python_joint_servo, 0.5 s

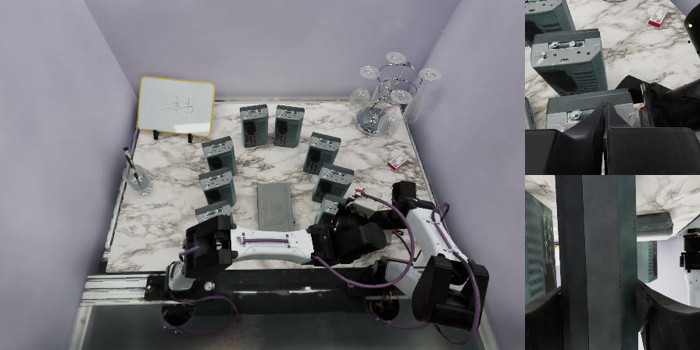R joints -13 62 29 -52 -44 97, 181 -196 100, 21 67 -71, -95 31 1, 59. L joints -86 114 89 -6 -58 -26, 179 -196 198, 89 -39 -25, -41 -91 -2, 3. Camera -146 61 940, 50 -1 -87, -2 -100 1
right.servo_j([-0.233, 1.087, 0.506, -0.910, -0.775, 1.698])
right.gripper.move(0.059)
left.servo_j([-1.492, 1.989, 1.561, -0.098, -1.017, -0.445])
left.gripper.move(0.003)

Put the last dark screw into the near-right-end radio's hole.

right.gripper.move(0.048)
left.servo_j([-1.498, 2.001, 1.525, -0.051, -1.025, -0.448])
left.gripper.move(0.000)
